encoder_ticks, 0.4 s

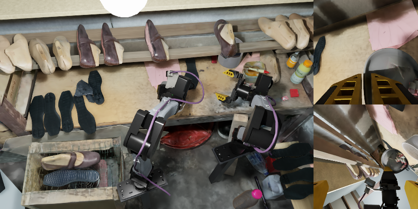R joints -42 62 23 -4 -73 89, 264 -257 175, 80 57 -20, -50 45 -74, 92. L joints -48 94 58 -11 -41 -10, 353 3 154, 83 6 -56, -18 -92 -36, 8. Camera -264 261 1104, 49 -18 -86, -35 -94 0
1569,2757,2312,1997,1215,3061,92,1507,3116,2705,1920,1586,1938,8

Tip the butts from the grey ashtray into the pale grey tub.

1569,2757,2312,1997,1215,3061,93,1446,3160,2691,2026,1420,2055,0
